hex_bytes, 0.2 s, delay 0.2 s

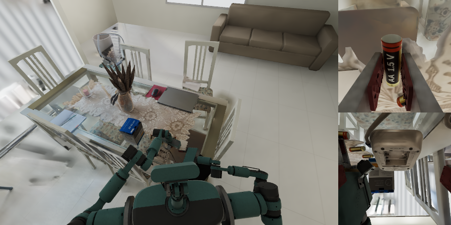R 29 1044 469, -82 46 34, -38 0 -92, 86. L -7 1113 600, 12 97 23, -88 0 48, 14. Camera 1130, -2 76 65, 100 3 0

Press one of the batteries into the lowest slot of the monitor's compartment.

8008008008008008000007C97F9748800800800F67
